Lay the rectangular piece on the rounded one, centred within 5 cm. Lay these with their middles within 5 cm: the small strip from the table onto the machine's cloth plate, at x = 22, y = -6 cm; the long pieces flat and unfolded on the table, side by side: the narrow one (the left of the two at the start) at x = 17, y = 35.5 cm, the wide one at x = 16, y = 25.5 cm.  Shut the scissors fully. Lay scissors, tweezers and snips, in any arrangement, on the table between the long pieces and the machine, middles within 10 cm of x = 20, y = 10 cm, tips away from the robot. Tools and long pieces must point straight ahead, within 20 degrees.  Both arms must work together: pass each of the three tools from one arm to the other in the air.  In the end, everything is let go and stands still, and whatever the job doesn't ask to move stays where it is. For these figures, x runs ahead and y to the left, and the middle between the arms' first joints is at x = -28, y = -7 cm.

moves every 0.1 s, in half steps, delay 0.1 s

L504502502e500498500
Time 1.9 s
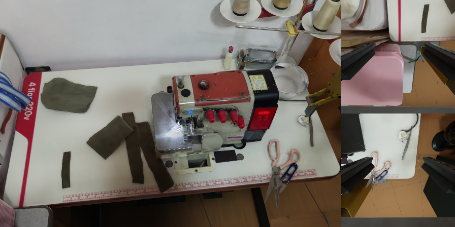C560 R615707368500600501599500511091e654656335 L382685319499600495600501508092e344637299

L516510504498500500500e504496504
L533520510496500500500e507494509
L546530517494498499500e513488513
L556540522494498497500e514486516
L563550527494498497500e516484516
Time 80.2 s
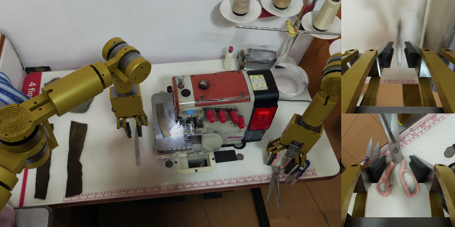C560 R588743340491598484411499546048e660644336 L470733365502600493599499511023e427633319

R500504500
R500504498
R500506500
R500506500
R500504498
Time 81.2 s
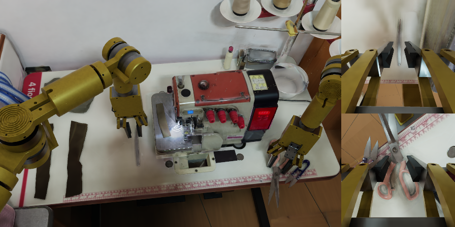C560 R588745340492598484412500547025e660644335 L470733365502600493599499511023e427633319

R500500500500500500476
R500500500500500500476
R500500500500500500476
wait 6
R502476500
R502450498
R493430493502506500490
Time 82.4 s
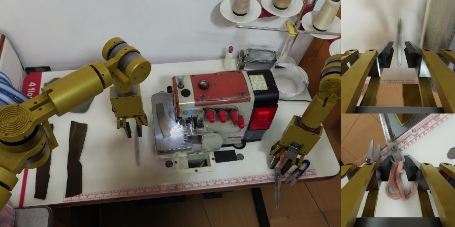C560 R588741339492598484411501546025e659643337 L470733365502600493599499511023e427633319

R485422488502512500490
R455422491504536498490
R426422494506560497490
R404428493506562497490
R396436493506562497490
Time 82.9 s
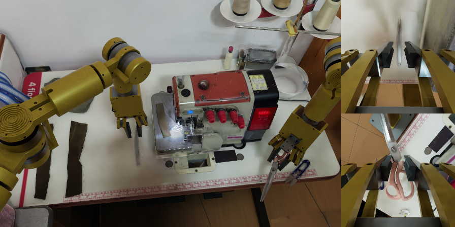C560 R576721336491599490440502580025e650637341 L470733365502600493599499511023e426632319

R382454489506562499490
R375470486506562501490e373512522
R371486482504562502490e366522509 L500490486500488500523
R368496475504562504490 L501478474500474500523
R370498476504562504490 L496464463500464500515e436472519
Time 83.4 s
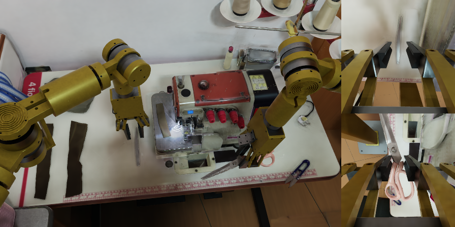C560 R545715334489599502501498600025e619638345 L471731361502600493598499522043e421631320

R368498473501562506490 L495456455500454500500
R366500475501558508490 L493452455500452500500
R368500477501556506490 L495452455500452500500
R367502479501546506490 L497450451500452500500
R366504477501534506490e382508437 L497452451500452500500
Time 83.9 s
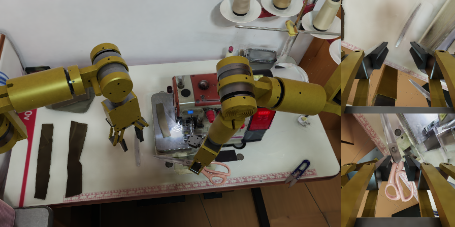C560 R512715331487599511554498584025e588639337 L471719348505600494577500564045e407625323

R375504482499532506490e393502432 L497454453500454500500
R382506477497530506490 L497454455500456500500
R415504485500520504490 L500464468502468500500
R443500486500512502490 L500476480502480500500
R473500491 L499488490500490500500
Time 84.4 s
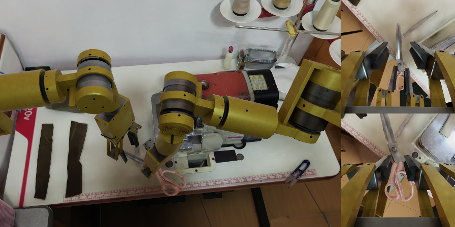C560 R487717329486598515573500569025e567638324 L470710338506600496549501587045e401620324

R491498493 L500496498
hold
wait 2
L504514498500502498500
L508528497502504498500
L504532496
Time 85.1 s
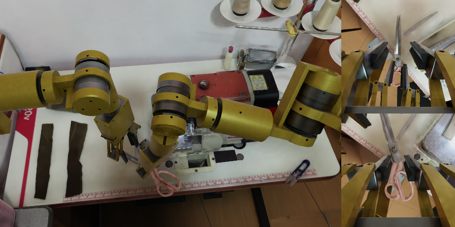C560 R486717329486598515573500568025e565637322 L471711338507600497549499587045e400620324

L502532496
L502530496
L500526496
L500514498498500500460
L500504500498500500460
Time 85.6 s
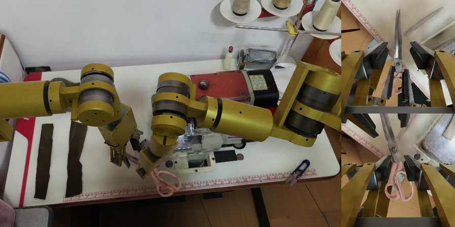C560 R486717329486598515573500568025e565637322 L472717337507600497550500587033e400624324

L500502500500500500468
L500502500500500500484
L500500500500498500484
L500500500500500500484
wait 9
R500500500500500500518
R500500500500500500518
R500500500500500500516
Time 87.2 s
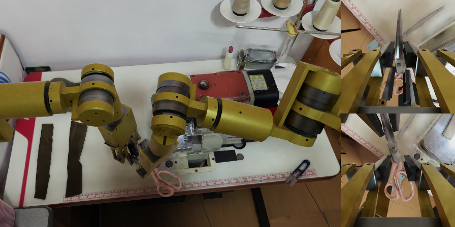C560 R486717329486598515573500568038e565637322 L472718337507600496550500587017e400624324

hold
hold
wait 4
R515482496 L492508515500514500490
R527462489 L483518530500528500490
R557472496500484498500 L471530547500540500490
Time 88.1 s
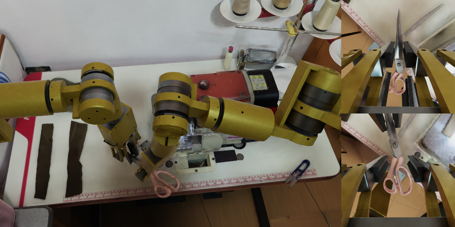C560 R489713327486598514573500569041e569637325 L470719340506600496560500580017e401625324

R585490499500470496500 L466538557500550500490
R610506508501464494500 L463540560500552500490
R624512510501458494500 L463542562500554502490
R627514514501458494500 L465542559500554502490
R629514514501460492500 L468540555500554500490
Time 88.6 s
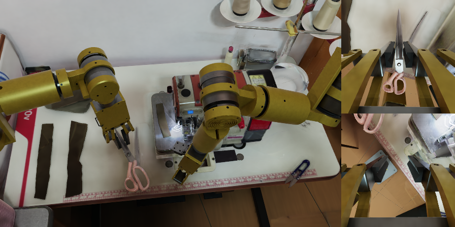C560 R515712326486599509543498590041e588641337 L460729357503600494593499538017e403630323

R629514518501460492500 L476536540500538500490
R627514520499460494500 L485532529500522502490
R628514522498460496500e626512522 L492536519500512502490
R628512522498460496500e629508512 L494540515
R628514522496462496500 L497540510
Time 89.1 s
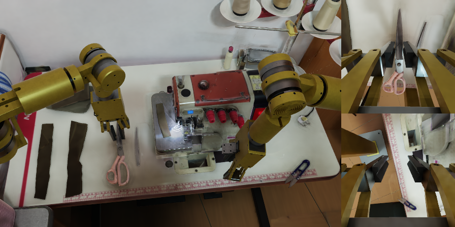C560 R548715329488599503502497600041e619642344 L456739365501600494599500517017e409634322

R628514522497462494500 L499538506
R630520524498462496500 L500522502500500500516
R626524526498462498500 L500508498500500500516
R628532528498462498500 L500502500500500500514
R625536530498460498500
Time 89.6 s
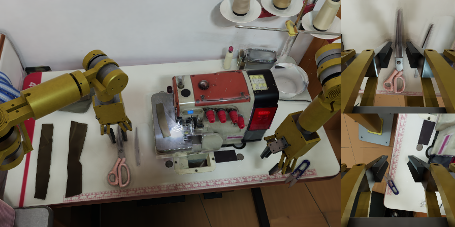C560 R578721334490599497461499592041e652640339 L456744365501600493598500517031e412637322

R625540530498462498500 L500484500
R626542528498462500500 L500470500
R610542522498466500500 L500458502
R593544518498470498500 L500454502
R559550511498484498500 L500460504
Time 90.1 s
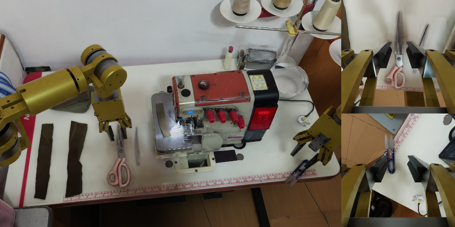C560 R605731341491599493429499570041e675637327 L456737365501600493598500517031e410634322

R534556504 L500470504
R514552498 L500484502
R506544497 L500494500
R502524496
R502508496
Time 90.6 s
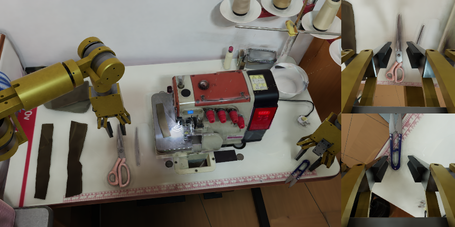C560 R610742342492599493429500570041e679639324 L456733365501600494598500517031e409631323

hold
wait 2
R501500494500504500500
R501502490500508498500
R501510492
R498516496
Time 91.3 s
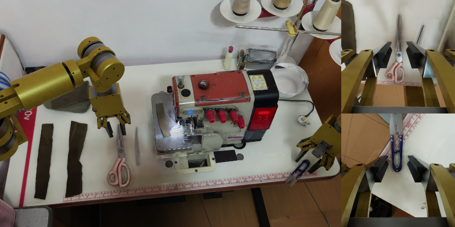C560 R610743341493599493431500572041e679639323 L456733365501600494598500517031e409631323

R500514498
R500510498
R500504500500500500460
R500502500500500500460
R500500500500500500472
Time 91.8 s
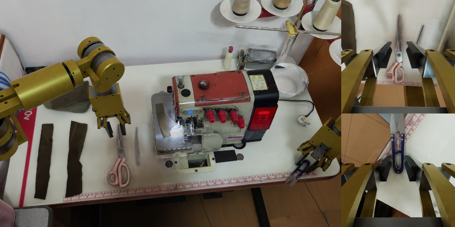C560 R610745341493599493431500572021e679640323 L456733365501600494598500517031e409631323

R500500500500500500480
R500500500500500500480
R500500500500500500480
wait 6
R500476498
R501450494
R476430495502508502490
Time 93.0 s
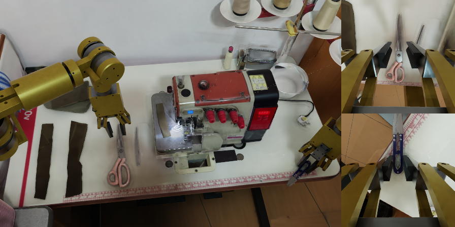C560 R610741339493599492431501572021e677639325 L456733365501600494598500517031e409631323

R452422495502516502490
R416432495504524502490
R388444496504534502490
R374448490504534504490
R373450488504534504490
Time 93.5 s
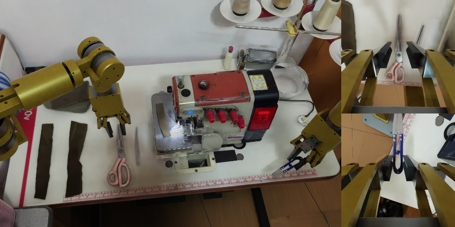C560 R589724337491599496455500589021e664639334 L456733365501600494598500517031e409631323

R373456486502536504490
R371460486502536504490
R369472486502534504490
R367482483501532506490
R365490479501532506490 L509490487500488500514
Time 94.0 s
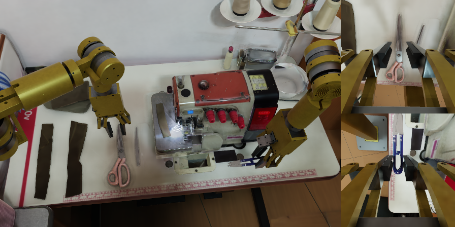C560 R557716335487599501491498600021e633642344 L456733365501600494598500517031e408631323

R368496477499534506490 L519478472500476500514
R370498476499534506490 L527464459500466498509
R370498476499534506490 L532456449500456498500
R370498478497532506490 L534452445500456500500
R370498478497530506490 L536450444500456500500
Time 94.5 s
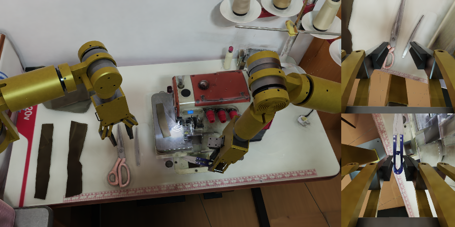C560 R524716331484598506526498596021e601644341 L463724354504600494585500552044e404627324

R369500482500524504490 L538450444500456498500
R369500482500518504490 L538450444500456498500
R379498485498516504490 L536452446500456500500
R389498486498514504490 L534454447500460500500
R419500487500510502490 L526466461500472500500
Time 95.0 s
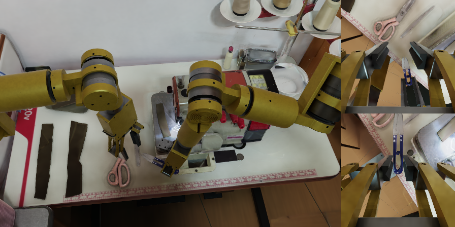C560 R493717330482598509545500589021e577642331 L473712339506600495554501584044e403621324

R447498488500506502490 L519478476502484500500
R475498493 L509488489502492500500
R492500495 L502496496
hold
hold
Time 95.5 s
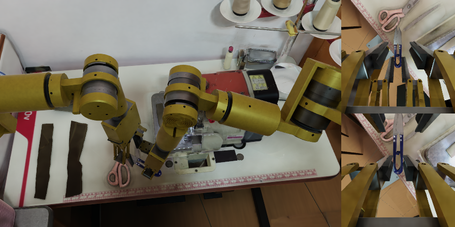C560 R486716328481598509548501588021e569640326 L475709335507600496548500588044e404619324

hold
L498514498
L496526496
L496532496
L498532496
L500528496
L500526498
